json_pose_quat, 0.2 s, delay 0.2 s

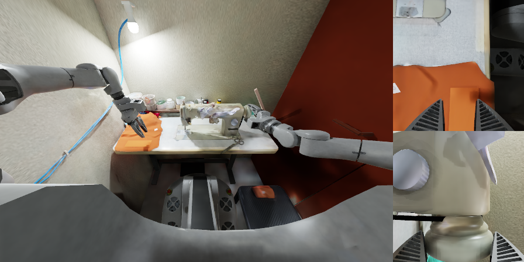R 415 -317 178, 97 14 -20, 20 -1 98, 93. L 300 356 96, 1 -21 -98, -100 -3 0, 44. Base. Camera -233 24 544, 78 0 -63, 0 -100 0
{"right": {"position": [0.415, -0.317, 0.178], "rotation": [0.405, 0.515, 0.576, 0.488], "gripper": 0.093}, "left": {"position": [0.300, 0.356, 0.096], "rotation": [0.074, 0.713, -0.694, 0.076], "gripper": 0.044}, "base": [0.000, 0.000, 0.000]}

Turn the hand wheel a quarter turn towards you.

{"right": {"position": [0.414, -0.318, 0.186], "rotation": [0.407, 0.511, 0.575, 0.493], "gripper": 0.108}}
